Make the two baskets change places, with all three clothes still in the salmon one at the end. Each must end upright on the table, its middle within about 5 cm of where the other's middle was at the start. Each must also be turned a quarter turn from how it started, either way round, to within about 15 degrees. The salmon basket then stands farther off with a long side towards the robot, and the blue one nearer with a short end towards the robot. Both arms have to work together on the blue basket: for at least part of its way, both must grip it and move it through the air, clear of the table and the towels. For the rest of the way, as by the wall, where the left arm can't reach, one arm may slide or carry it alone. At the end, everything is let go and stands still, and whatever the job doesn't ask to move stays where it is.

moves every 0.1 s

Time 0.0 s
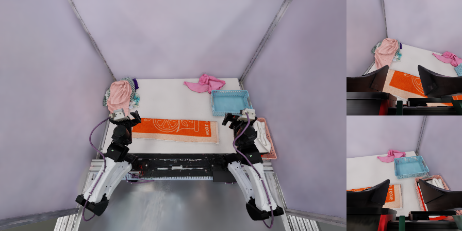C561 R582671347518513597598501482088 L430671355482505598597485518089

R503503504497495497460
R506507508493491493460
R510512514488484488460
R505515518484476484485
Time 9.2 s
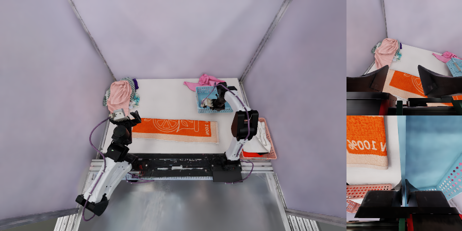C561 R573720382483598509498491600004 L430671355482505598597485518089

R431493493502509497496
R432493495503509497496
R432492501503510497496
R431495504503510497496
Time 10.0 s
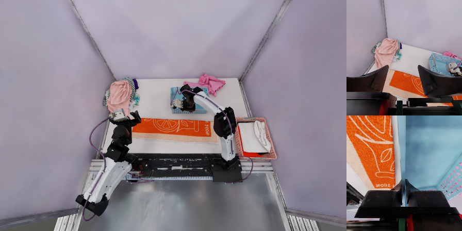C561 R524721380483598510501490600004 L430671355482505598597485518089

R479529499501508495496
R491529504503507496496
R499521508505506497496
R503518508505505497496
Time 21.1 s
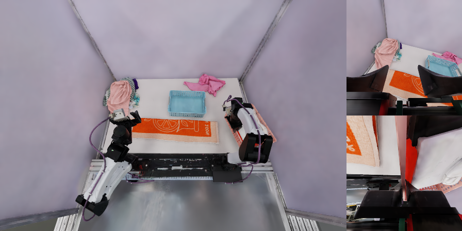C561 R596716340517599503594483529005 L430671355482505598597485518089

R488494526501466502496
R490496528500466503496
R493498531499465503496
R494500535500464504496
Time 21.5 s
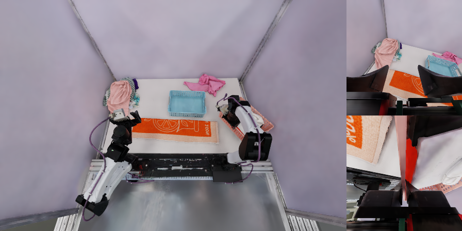C561 R596714345516599505581484556005 L430671355482505598597485518089

R496500539501463504496
R497500542502462505496
R500499548503462505496
R503500552504462506496
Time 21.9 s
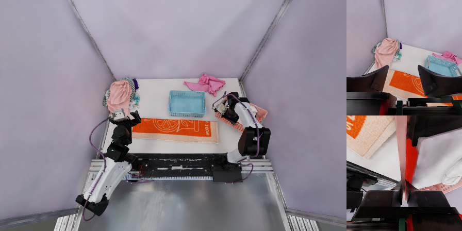C561 R597714353513599506558488580005 L430671355482505598597485518089

R506500557505462506496
R510500558505463507496
R513502561506464507496
R513503564506463507496
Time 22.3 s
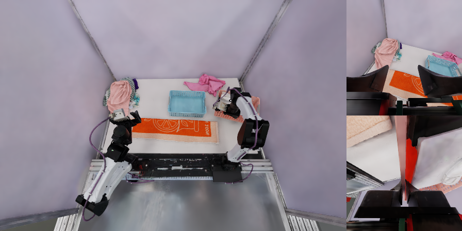C561 R603715366510599506530491595005 L430671355482505598597485518089

R508518557507468507496
R504531551507472507496
R497536537508481508496
R493536528508488508496
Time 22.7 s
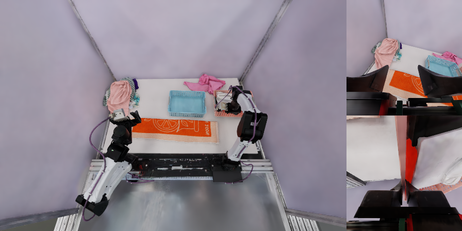C561 R608723375508600506508493600005 L430671355482505598597485518089

R490530522509493508496
R489526518508496509496
R490518518508497509496
R489516515507498509496
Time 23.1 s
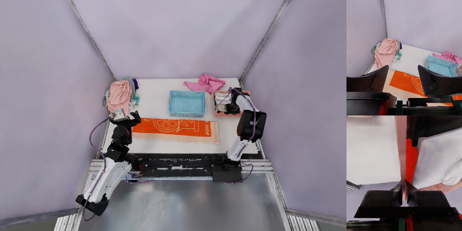C561 R608727378507599509504491599005 L430671355482505598597485518089

R489513512506498509496
R489512510505498508496
R489512509504498508496
R489511508504498508496
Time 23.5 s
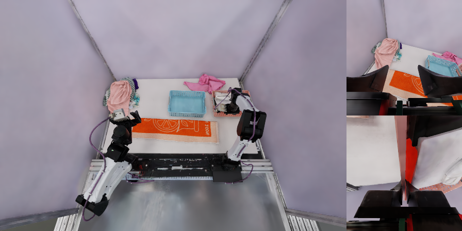C561 R608728378507599511504489599005 L430671355482505598597485518089

R490510508504499508496
R491508506503499507496
R492505505502499506496
R494502504502499504496
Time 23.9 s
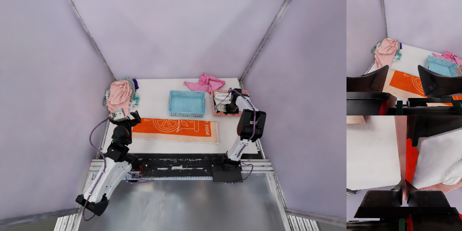C561 R607730380503599513504487599005 L430671355482505598597485518089

R494501502501499504496
R495500500500499503496
R496500499
R497500498
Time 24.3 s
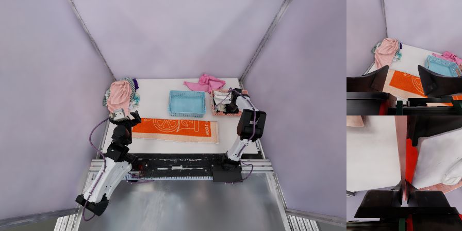C561 R606730381502599514504486599005 L430671355482505598597485518089

R497500498
R497500498
R497500498
R497500498
R498500498
R498500498
R498500498
R498500498
R498500498
R498500498
R498500498
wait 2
R499500500500500501526
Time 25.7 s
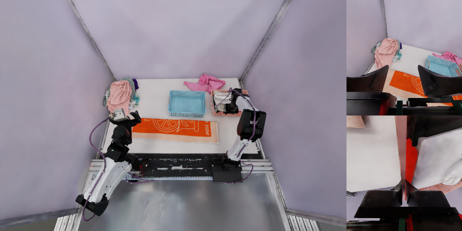C561 R606730381501599514504486599006 L430671355482505598597485518089

R500500500500500501526
R501499499500501499522
R505498499500501497500
R506498500500501496500
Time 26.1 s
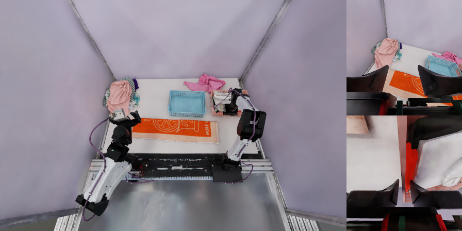C561 R604731381497599514503486599029 L430671355482505598597485518089

R507498500500502496500
R506498500500501496500
R505486498500501497512 L508504507495502500460
R504473496500501498512 L516508514490503499460
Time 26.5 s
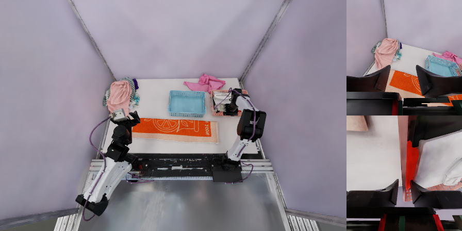C561 R605730380499599513503487599036 L430672355482506598597486518064

R501452493500501499510 L527514524482506499465
R499435492 L536517531477508498491
R476438489501501503500 L545521536473510497494
R453450483498500506500 L551526538470512495500
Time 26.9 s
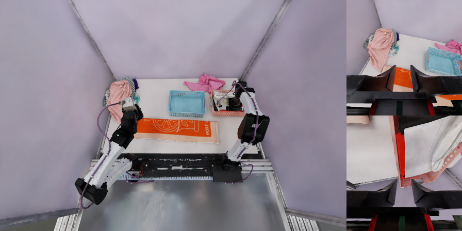C561 R604711382501598521503479598041 L440678367488530595598492516042

R428477479494500510500 L555529538467513494500
R411495481492500514500 L556531538466513494500
R407504485493502516500 L556533536465513494500
R409505488495504516500 L554532534465512494500
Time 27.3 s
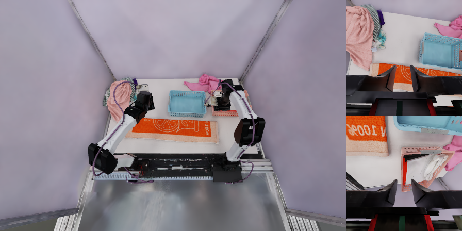C561 R579706379491598517499483599041 L457689383500561579600493505042

R410503491496505516500 L553534533465512494500
R410502494497506516500 L552538531464512495500
R410504497497506516500 L547542527465511496500
R411509500497506516500 L542543523467510496500
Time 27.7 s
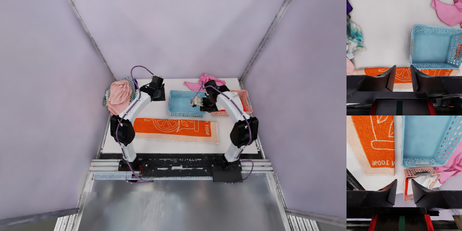C561 R552705376479596516501483599041 L475701399510583555599490496042

R421519502496506514500 L532540514472507497500
R431525504496505512500 L523537508476506498500
R450527506497505509500 L513529500483504499500
R464527509498505507500 L507522497488502499500
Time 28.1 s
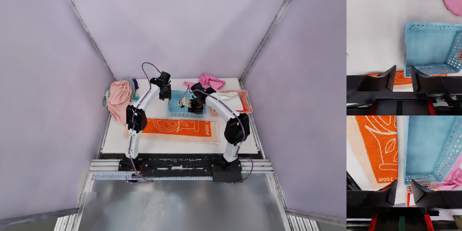C561 R534711376471595515504486599041 L484714406514592537599488493042

R477520508499504506500 L501512493492501500500
R485515505499503504500 L500502494495501499500
R490513501498501503500 L499497497
R492514499497501502500 L499496497
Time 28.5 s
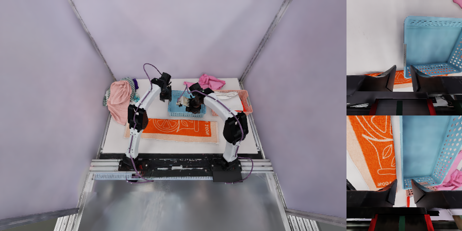C561 R531711378469593518507484598041 L484716405514593534599487493042

R492514497496500502500 L498497497
R493514497496500502500 L498497497
R494514496496500501500 L498499497
R496511496497500500500 L499500497
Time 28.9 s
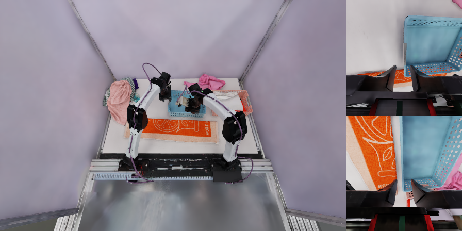C561 R529714378468593516508486599041 L484715404515593533599486493042

R498507496
R500503498
hold
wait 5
R504502500 L505502504
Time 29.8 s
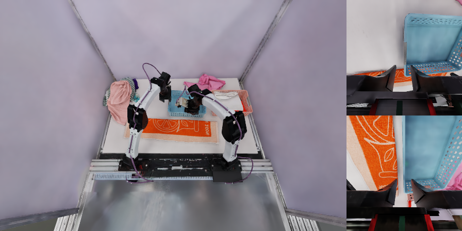C561 R529715378468594515508487599041 L484715404515594532599486493042

R507503500 L510504507
R501517503 L511517511
R493527506 L509531512
R487538511 L509544512
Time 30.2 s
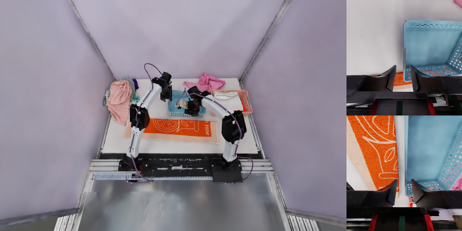C561 R529721377469594513508489599041 L485720407515594531599487493042

R483547513 L511550516
R483542512 L511545516
R483532512503500502500 L509538513
R488511511504501502500 L506521506
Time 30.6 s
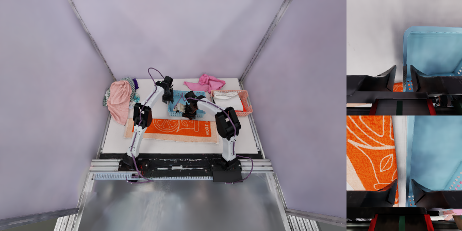C561 R525735379469594511507491599041 L487733411515594530599487493042

R494497509505501502500 L504505502
R497493506503501501460 L503498500502500500460
R498493504503500501460 L502498499501500500460
R499494503502500500472 L502498498501500500472
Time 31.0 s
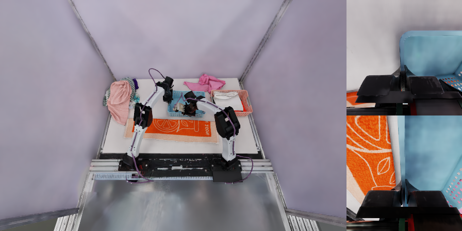C561 R524735380468594513508489599003 L488734412515594531599487492004

R500494502 L501497499
R500494502 L502497498
R500494502 L501497499
R501481501 L501481498
R502469501 L500464497
R501452496 L500447492
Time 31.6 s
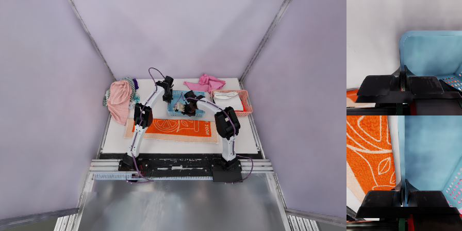C561 R524733380467593513508489599004 L487731412514594531599488492004

R501439492 L500436487
R499443470 L498441464
R497452449 L496451444
R497462432 L494460427500498499496
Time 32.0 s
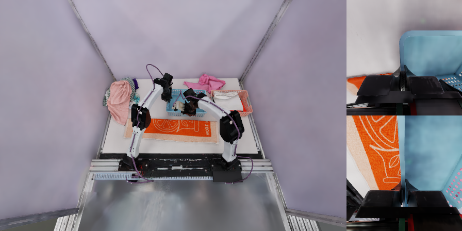C561 R522720370468594511508491599004 L485720402513595528599488493004

R497467429503500500497 L498460426504498498496
R505472433505501500497 L507465431506499497496
R510478435505501499497 L513472434506499497496
R521481439504503499497 L525475438505500497496
